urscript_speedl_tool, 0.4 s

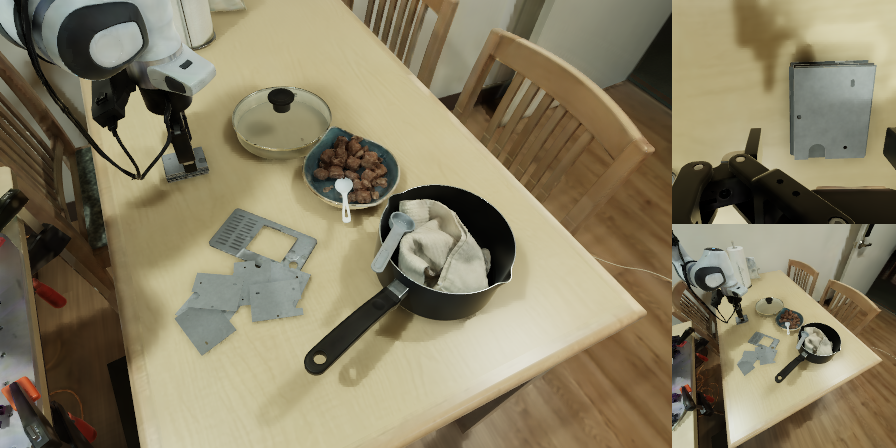R -256 545 580, 0 100 0, -36 0 93, 87. Camera 586, 3 79 61, 100 -4 0

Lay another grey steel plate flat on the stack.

speedl(in_tool([-0.059, -0.253, -0.023, -0.08, 0.00, 0.16]), a=5)
rq_move(0)
